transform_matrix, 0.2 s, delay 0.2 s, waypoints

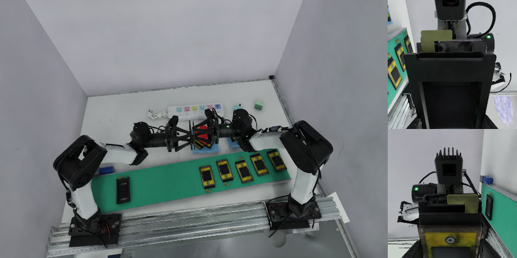R 292 -25 216, 3 100 -4, -1 -4 -100, 56. L 268 7 215, -1 -100 1, 0 1 100, 57. Camera -180 -6 967, 55 -1 -84, -6 -100 -3
right matrix: 1.000 -0.014 0.026 0.292 -0.026 -0.037 0.999 -0.025 -0.013 -0.999 -0.038 0.216; gripper: 0.056
left matrix: 1.000 0.001 -0.009 0.268 -0.009 0.011 -1.000 0.007 -0.001 1.000 0.011 0.215; gripper: 0.057

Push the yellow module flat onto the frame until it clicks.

right matrix: 1.000 -0.011 -0.020 0.274 0.020 -0.044 0.999 -0.015 -0.012 -0.999 -0.044 0.211; gripper: 0.040
left matrix: 0.999 0.012 -0.048 0.252 -0.048 0.003 -0.999 -0.003 -0.012 1.000 0.004 0.214; gripper: 0.041
